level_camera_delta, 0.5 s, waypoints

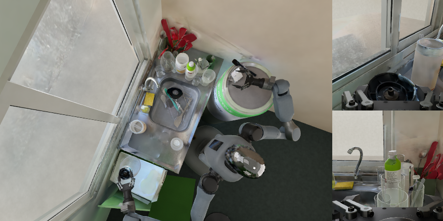R 451 1187 383, -93 24 28, 29 1 96, 103. L -297 1224 -260, -25 40 88, 96 -2 28, 76. Camera 1454, -1 99 13, 100 1 0

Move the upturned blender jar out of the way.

L454545457503499502483
